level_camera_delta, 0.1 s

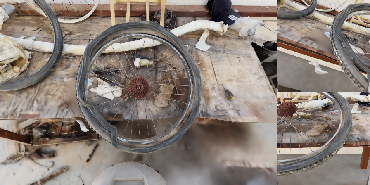R 182 609 -185, 0 40 92, 100 -1 1, 119. L -336 600 -180, 0 37 93, 94 -31 12, 119. Base. Camera 760, 0 91 41, 100 0 0

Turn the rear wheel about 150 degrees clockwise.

R500500500500500500500 L500500500500500500499 B510498502
